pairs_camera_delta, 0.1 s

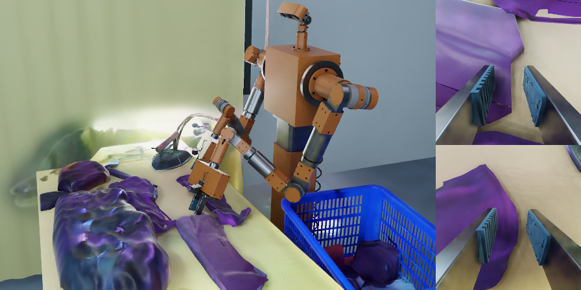R -96 102 2106, -50 84 22, -15 -34 93, 30. L -78 226 1764, -39 92 5, -57 -28 77, 28. Camera 850, 0 -94 -34

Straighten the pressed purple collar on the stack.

R: position x=+0 y=+0 z=+0 grip=-1 | L: position x=+0 y=+1 z=+0 rotation rx=-0.4 ry=+0.0 rz=-0.2 grip=-28
